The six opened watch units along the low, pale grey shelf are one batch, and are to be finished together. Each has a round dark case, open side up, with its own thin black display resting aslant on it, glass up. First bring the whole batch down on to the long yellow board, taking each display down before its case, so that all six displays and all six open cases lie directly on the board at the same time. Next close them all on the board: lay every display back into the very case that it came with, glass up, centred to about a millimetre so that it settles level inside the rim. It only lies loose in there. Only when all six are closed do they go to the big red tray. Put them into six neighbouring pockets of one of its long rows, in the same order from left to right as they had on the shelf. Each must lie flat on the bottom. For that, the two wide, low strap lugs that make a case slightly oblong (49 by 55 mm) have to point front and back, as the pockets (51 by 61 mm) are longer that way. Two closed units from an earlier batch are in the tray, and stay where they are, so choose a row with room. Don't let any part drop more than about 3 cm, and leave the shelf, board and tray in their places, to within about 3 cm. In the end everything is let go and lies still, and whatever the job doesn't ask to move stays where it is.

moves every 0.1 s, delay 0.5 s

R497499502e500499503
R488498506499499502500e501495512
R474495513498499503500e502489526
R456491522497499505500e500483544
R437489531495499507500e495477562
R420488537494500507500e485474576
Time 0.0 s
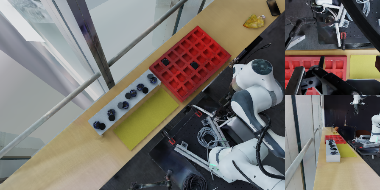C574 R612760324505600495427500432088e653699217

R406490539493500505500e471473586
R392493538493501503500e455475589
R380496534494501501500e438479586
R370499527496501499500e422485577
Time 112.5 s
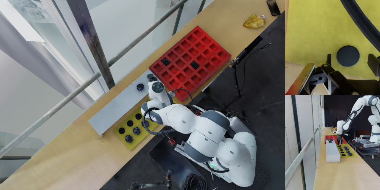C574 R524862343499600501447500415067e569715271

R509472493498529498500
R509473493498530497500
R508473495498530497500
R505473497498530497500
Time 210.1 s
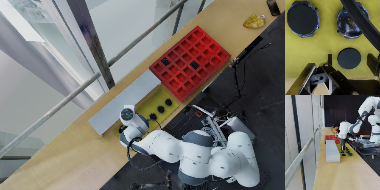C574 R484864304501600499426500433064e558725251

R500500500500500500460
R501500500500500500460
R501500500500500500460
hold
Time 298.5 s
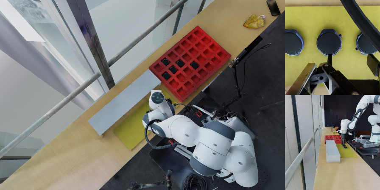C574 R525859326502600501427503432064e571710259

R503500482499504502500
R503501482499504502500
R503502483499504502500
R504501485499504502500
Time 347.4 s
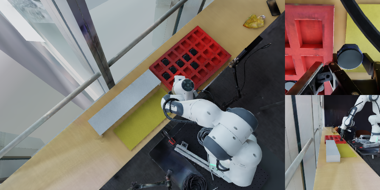C574 R557849355491599513427502432048e587702274

R521504542
R520505542
R519505542
R519505542
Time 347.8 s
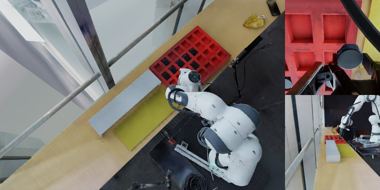C574 R565847366490599512427501431048e589703279

R519506543
R518506542498498500490
R518506543498498500490
R517506543
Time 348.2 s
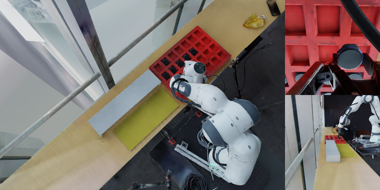C574 R572847379490599512428501431048e589706285

R516506542
R516506543
R516506544498498500490
R516506543498498500490
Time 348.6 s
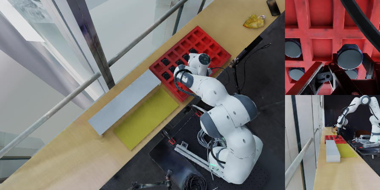C574 R580847391491599512428501430048e589710292

R516507544498498500490
R517507544498498500490
R516507544498498500490
R517507544498498500490
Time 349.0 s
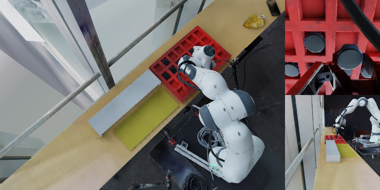C574 R587847403491599511428501430048e590715299

R517507545498497500490
R517507544498497500490
R517507545498497500490
R518507545498498499490
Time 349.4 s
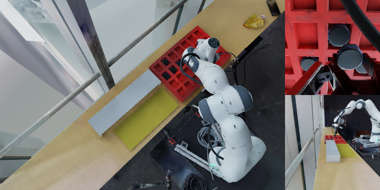C574 R594847416490599512429501430048e592722307

R517507544498498499490
R516508542498498499490
R513510538497498499490
R511511533497498499490
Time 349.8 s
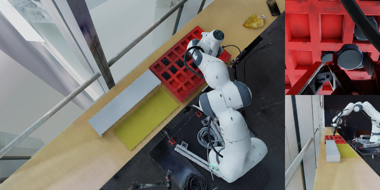C574 R601847428490599512429501429048e596730314

R508511528497499499490
R505510523
R500509516
R498510511
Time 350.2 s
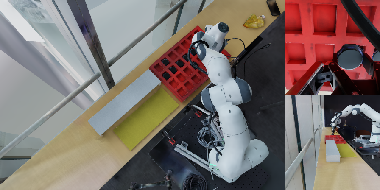C574 R608847440489599512430501428048e601738321

R496511507498501498490
R496512505498501498490
R496513504497502498490
R497513504497502499490
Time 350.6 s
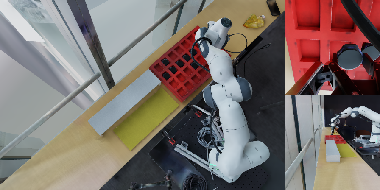C574 R612849447488599511432500427048e606746326

R498513503497502499490
R498510502497502499490
R497508501498502499490
R495505499498502499490
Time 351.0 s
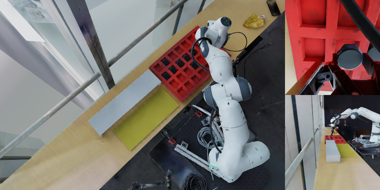C574 R613851449489599511432501427048e608751327

R494504498498502499490
R494503498498502499490
R495503498498502499490
R496503498
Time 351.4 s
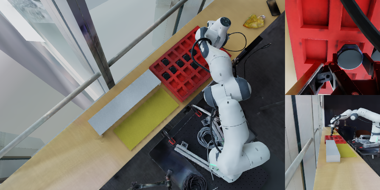C574 R613853450489599511432501427048e609754328

R497503499
R499502499
hold
hold
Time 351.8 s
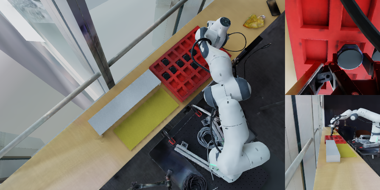C574 R613853450489599511431501427048e609754328

hold
hold
hold
hold
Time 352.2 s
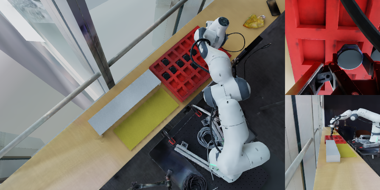C574 R612854450490599510431500428048e609755328

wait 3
R499500500
R498501501
R498503501
R499504501
R499506501
R500506501
R500506502
R500506502
R500505502
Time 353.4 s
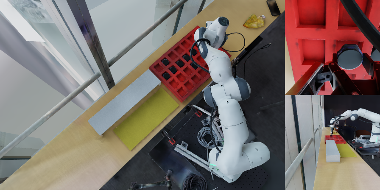C574 R612854450490599510431500428048e609756328

R500505502
R499504502
R499503502
R499502502
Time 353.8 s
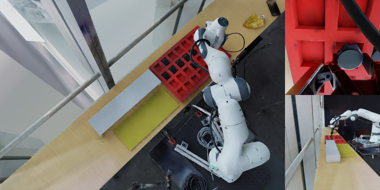C574 R612856450490599509431500428048e609756329

R499502502
R499502502
R499502502
R499502502
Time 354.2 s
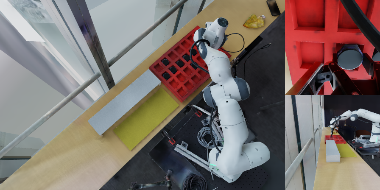C574 R612857450490599509431500428048e609757329

R499501502
R499501503
R499500503
R499500502
hold
R500500501500500501514
R500500500500500501509
R500500500500500500509
hold
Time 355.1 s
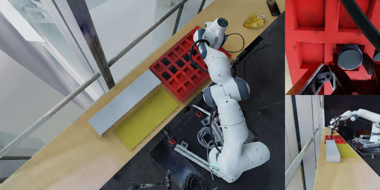C574 R612857450491599509431500428048e609757329

hold
hold
hold
hold
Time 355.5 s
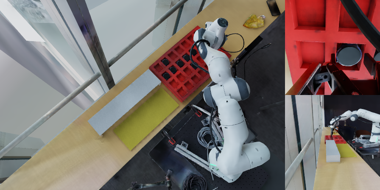C574 R612857450490599510431500428057e609757329

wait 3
R500498499
R500495500
R501494500500500500467
R501494499499500500467
R502495499499500500470
R502497499499500500480
R502500498499500500489
R503503498
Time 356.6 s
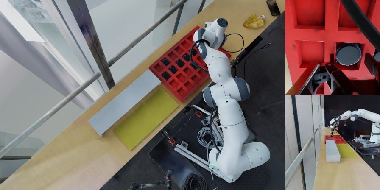C574 R611857450490599510431500428054e609757329

R503504498
R502505498
R502503499
R502502500
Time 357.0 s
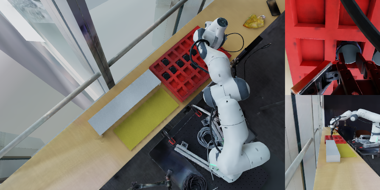C574 R611856451490599510431501427024e609757329

R502501500
R502501500
R502501500
R502501500
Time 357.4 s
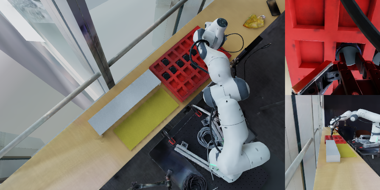C574 R611857450490599510431500427024e609758329

R502501500
R502501500
R502501499
R502501499
R501501499
R501501499
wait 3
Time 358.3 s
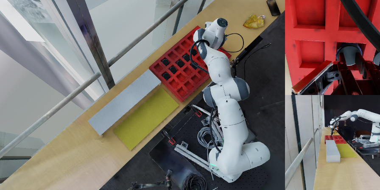C574 R611857451490599510431500427024e610758329

R501497499
R501493499
R501489499
R501486499
R499473498500500500540
R496460497500500500540
R487444485499500499540
R479433474498499498540
R471431459497499497540
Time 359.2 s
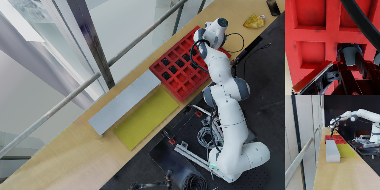C574 R612857451490599509431500428024e610758329

R466433447495499497535
R475452452495500498527
R477455448495500498518
R478456445496500497510
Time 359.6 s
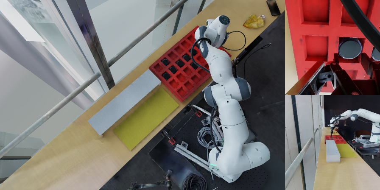C574 R611848451490599510431501427053e608752327

R475450441496500497500
R469444437496500497500
R476456447496500498500
R477457446496500499500
